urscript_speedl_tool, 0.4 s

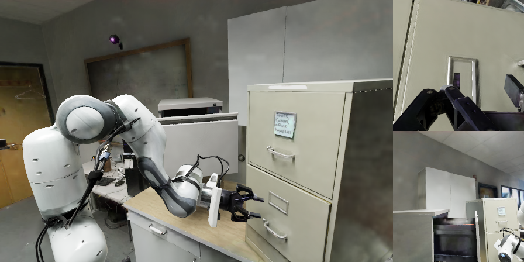R 211 451 628, 97 16 -21, -19 98 -10, 60. Camera 781, -1 23 97, 100 5 0

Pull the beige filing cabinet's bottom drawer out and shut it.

speedl(in_tool([0.001, 0.163, -0.016, 0.04, -0.10, 0.02]), a=5)
rq_move(80)
